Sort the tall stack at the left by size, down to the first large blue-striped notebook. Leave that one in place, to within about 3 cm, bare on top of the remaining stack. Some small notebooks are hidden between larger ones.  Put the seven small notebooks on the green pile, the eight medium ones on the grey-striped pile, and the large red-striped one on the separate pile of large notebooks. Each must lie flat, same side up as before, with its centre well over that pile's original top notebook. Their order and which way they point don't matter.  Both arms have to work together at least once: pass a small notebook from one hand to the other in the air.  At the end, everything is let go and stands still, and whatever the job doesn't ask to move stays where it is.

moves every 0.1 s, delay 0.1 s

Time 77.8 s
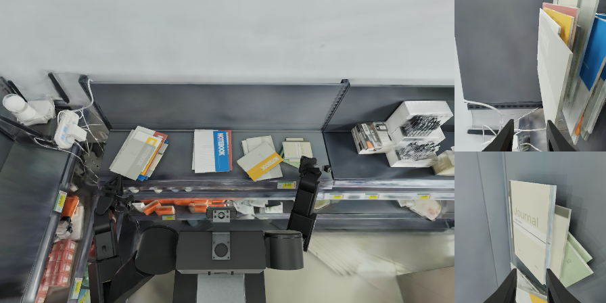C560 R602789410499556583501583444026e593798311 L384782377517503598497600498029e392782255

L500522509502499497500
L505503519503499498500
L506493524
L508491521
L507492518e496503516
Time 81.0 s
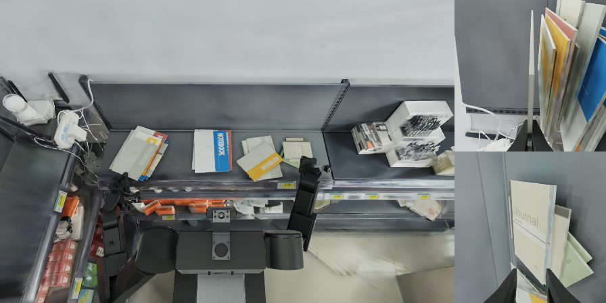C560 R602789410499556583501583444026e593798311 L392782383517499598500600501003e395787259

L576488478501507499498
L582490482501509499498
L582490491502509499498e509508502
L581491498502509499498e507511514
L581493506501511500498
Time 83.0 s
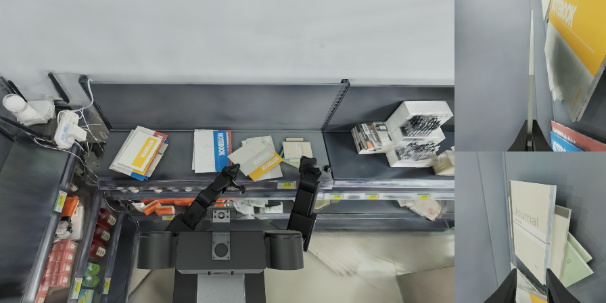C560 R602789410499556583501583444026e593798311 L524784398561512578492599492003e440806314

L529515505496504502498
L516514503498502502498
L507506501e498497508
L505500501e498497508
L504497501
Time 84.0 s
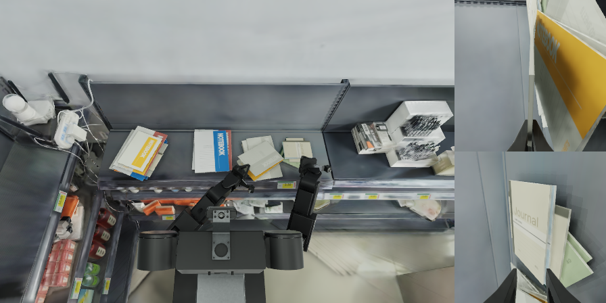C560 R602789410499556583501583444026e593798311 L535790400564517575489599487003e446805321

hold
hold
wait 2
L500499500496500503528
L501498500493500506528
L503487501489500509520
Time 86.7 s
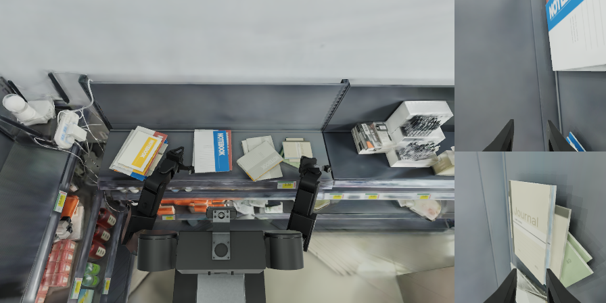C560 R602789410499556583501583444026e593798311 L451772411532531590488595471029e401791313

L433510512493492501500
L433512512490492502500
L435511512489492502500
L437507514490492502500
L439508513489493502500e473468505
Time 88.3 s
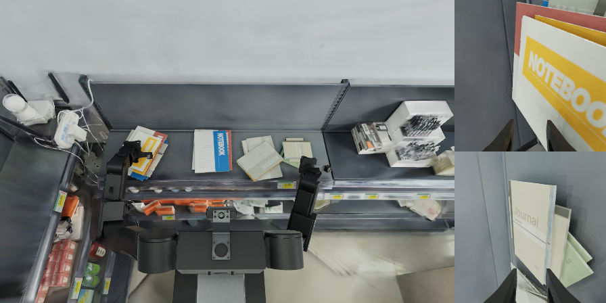C560 R602789410499556583501583444026e593798311 L399781422513556582491583445029e380770312

L499505498
L499505498
L499504498
L500503498
hold
hold
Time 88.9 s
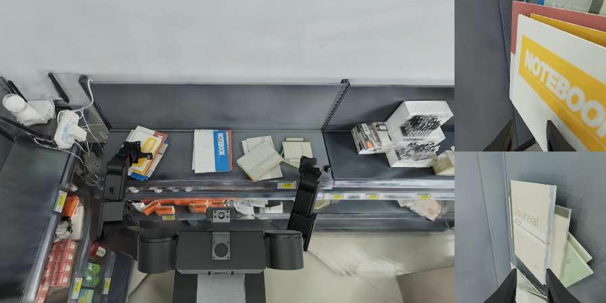C560 R602789410499556583501583444026e593798311 L399782421513557581491582444029e380770312

hold
hold
L500505500
L500511500
L500511499
L501507499
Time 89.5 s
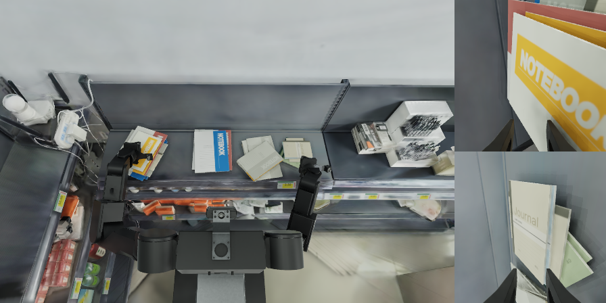C560 R602789410499556583501583444026e593798311 L399784421512556582490583445029e380771311

L500503495
L498503490
L494504480
L492504472
L491504470
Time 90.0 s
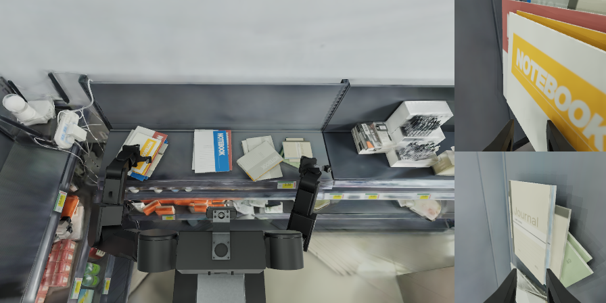C560 R602789410499556583501583444026e593798311 L397784417512556582490583445029e379771306

L492504471
L495502478
L497503484
L501502491
L502503495
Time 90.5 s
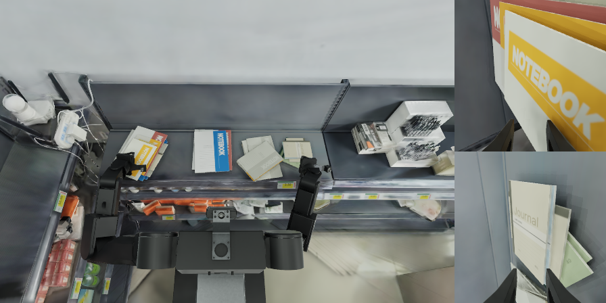C560 R602789410499556583501583444026e593798311 L393784407512556582490583445029e376770296

L503499497
L503495497
L501488494501501499500
L500481492503501498500
L496484478508500498500
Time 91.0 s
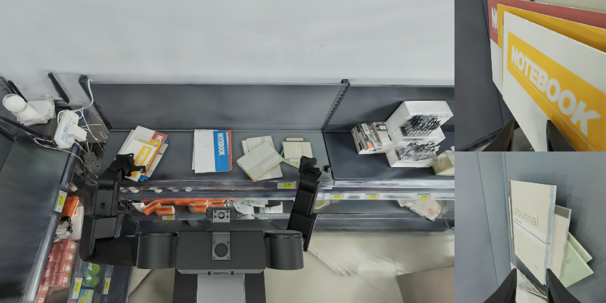C560 R602789410499556583501583444026e593798311 L393784405513557581491582443029e375770293

L492488466513500498500
L491499454514501498500e505502432
L491498454517500497500e513506430
L490499458520499496500
L493502462523499494500
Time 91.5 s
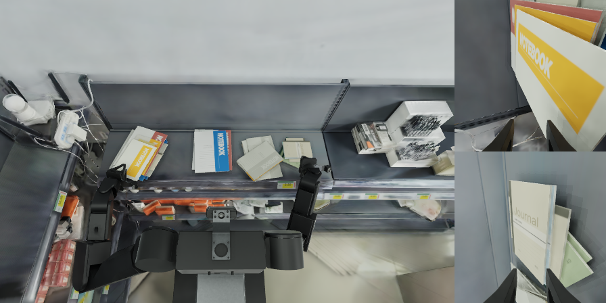C560 R602789410499556583501583444026e593798311 L388779387515534593492594467029e378771268

L493509469519498493500
L489513475515497494500
L488524486511497496500
L490536492507497497500
L495532503503497496500
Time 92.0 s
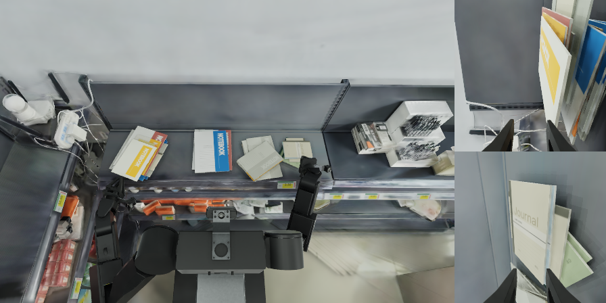C560 R602789410499556583501583444026e593798311 L386782375518502598496600499029e393782253

L501522512501498496500
L506501521503499498500
L507494524502499498500
L509495522e497506519
L507494519
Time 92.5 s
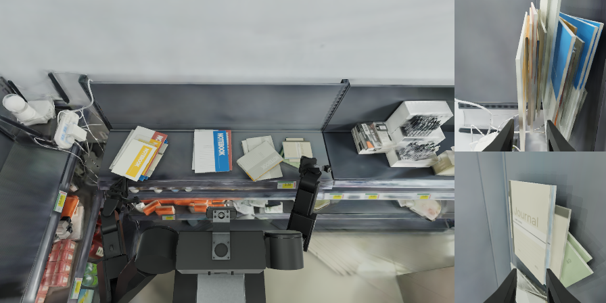C560 R602789410499556583501583444026e593798311 L387790381516501599499600499029e396787257

L503495512
L500494508
L499495505
L499495505
L499495505
L499495505
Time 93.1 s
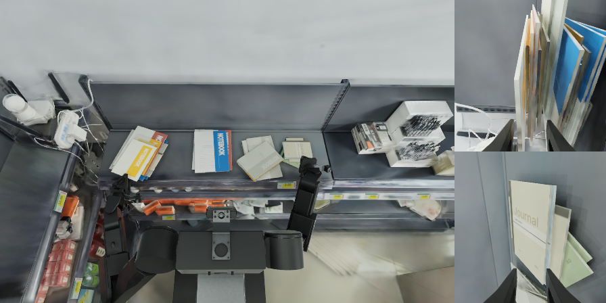C560 R602789410499556583501583444026e593798311 L389790383516501599500600499029e396788260

L500496504
L500498502
hold
hold
L500499501501500500471
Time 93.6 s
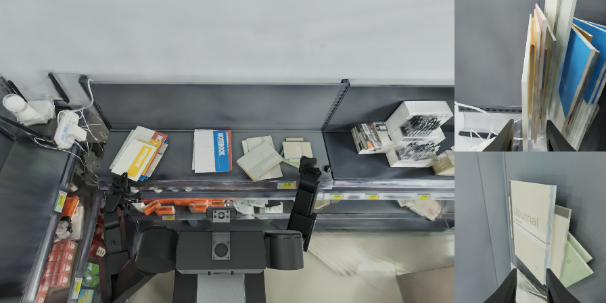C560 R602789410499556583501583444026e593798311 L389789384516500599500600500029e396788261

L500500500501500500471
L500501500500500500485
L500502500
hold
hold
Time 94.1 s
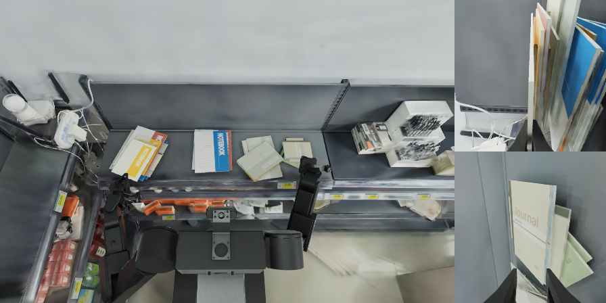C560 R602789410499556583501583444026e593798311 L389788385516499599500600501003e396788261

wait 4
L500493498501500500498
L500485496503500499498
L512478491503501499498
L524474486504502500498
L548474478504505500498
L563480475502506499498
L576484477501508499498
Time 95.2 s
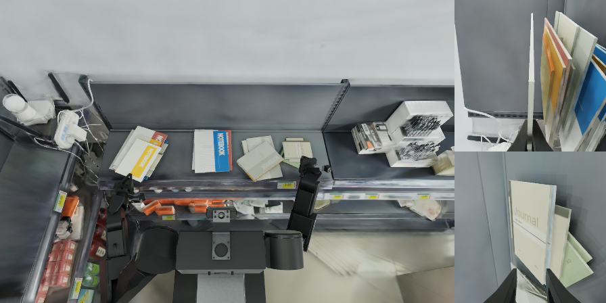C560 R602789410499556583501583444026e593798311 L398783381518499598500600501003e397787257

L582486482501509500498e510502489
L582485491503510500498e507507503
L582488497502511499498
L579489505501510497498
L578481512504510497498
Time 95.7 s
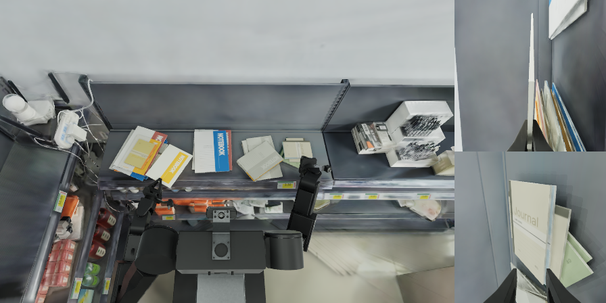C560 R602789410499556583501583444026e593798311 L434784378530505595497600496003e403791258

L577479513505510498498
L577484512504510497498
L576485512503510496498e524520547
L575486513502509496498e527517550
L572489513502509499498
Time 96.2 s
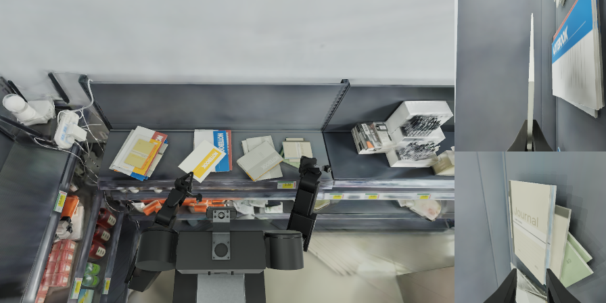C560 R602789410499556583501583444026e593798311 L470781385543504590497600497003e413802279

L572493513500509498498
L569496513499509498498
L566496513499509499498
L563498513498508500498
L562499513498508500498
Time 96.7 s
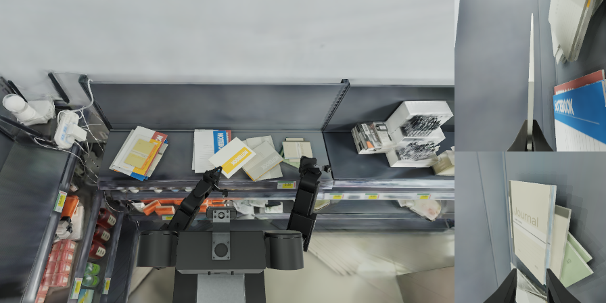C560 R602789410499556583501583444026e593798311 L503781393556507583495600495003e429807301

L561499512497509500498e532495541
L560501512497508501498e530492541
L551505510497508501498
L545509507496507501498
L526513503496504501498
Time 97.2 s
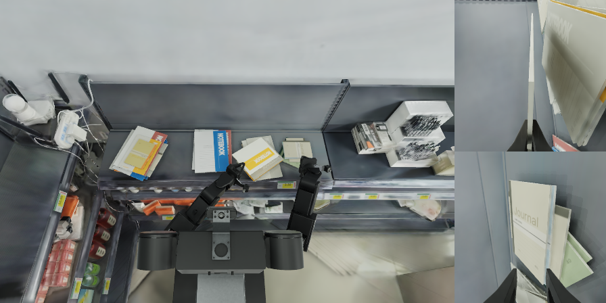C560 R602789410499556583501583444026e593798311 L530785399565514575489599491003e442805319

L513512501497502501498
L505504500e497498505
L504498499e497498505
L503497499
L498497501
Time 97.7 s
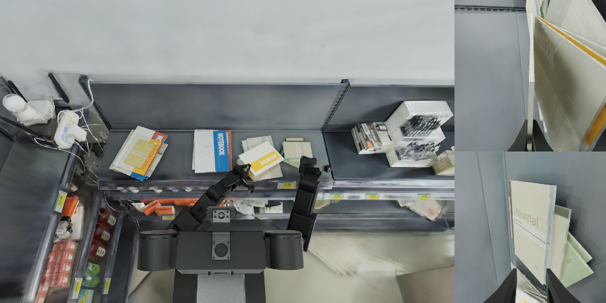C560 R602789410499556583501583444026e593798311 L536789400567518572487598487003e445804322

L498497501
L498497501
L498497501
L499498501
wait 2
L500498500
hold
L500498500497500503528
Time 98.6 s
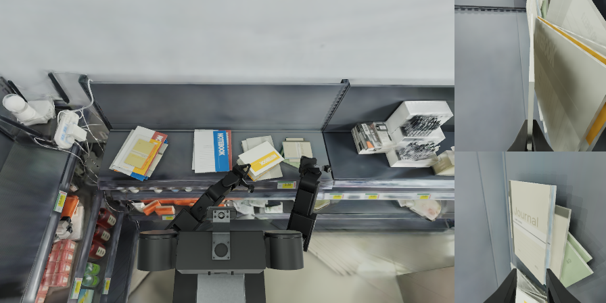C560 R602789410499556583501583444026e593798311 L536789400567518572488598487003e445804323

L501497501494500506528
L503488501490500510520
L504482500485500513500
L504476497488500510500
L501479493492500507500e518487521
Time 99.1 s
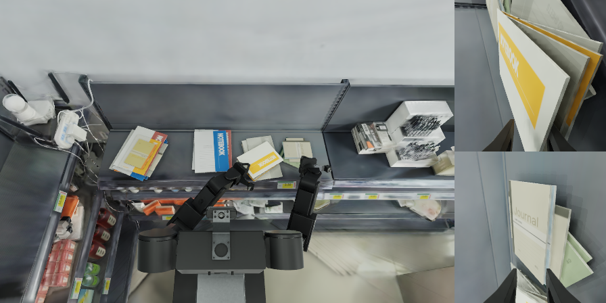C560 R602789410499556583501583444026e593798311 L534792399560547565467588466029e449800331

L490489488495499503500e500497505
L479491490500497500500
L467487493505494494500
L458488497509491491500
L446492500509488492500
